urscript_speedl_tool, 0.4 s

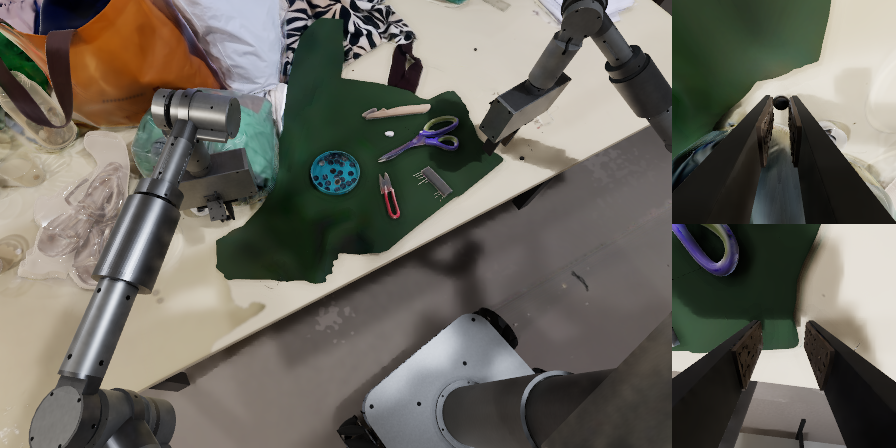R 338 701 508, -5 100 0, 82 5 57, 36. L -215 708 349, 1 100 -1, -97 1 -24, 12. Base. Camera 750, 0 91 42, 100 0 0

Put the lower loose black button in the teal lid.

speedl(in_tool([-0.119, 0.141, 0.007, -0.12, -0.09, -0.40]), a=5) # right
rq_move(137) # right
speedl(in_tool([0.000, 0.000, 0.000, 0.00, 0.00, 0.00]), a=5) # left
rq_move(236) # left
set_base([0.000, 0.000, -0.011])
